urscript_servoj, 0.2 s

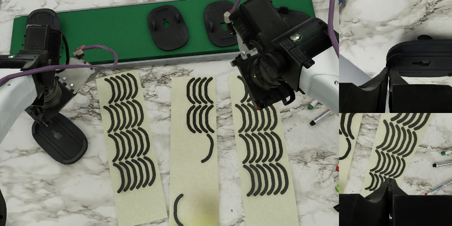R joints 34 106 95 -61 4 8, 325 -93 141, 29 13 -95, 43 -90 0, 0. L joints -1 99 67 -47 -13 38, 321 366 64, 19 24 -95, -59 -74 -31, 4. Camera 4 0 852, 38 10 -92, 4 -99 -9
servoj([0.6007, 1.8466, 1.6558, -1.0676, 0.0635, 0.1335]) # right
rq_move(255) # right
servoj([-0.0139, 1.7215, 1.1731, -0.8212, -0.2335, 0.6696]) # left
rq_move(242) # left

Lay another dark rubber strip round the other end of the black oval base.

servoj([-0.0132, 1.7414, 1.1727, -0.8067, -0.2351, 0.6740]) # left
rq_move(255) # left
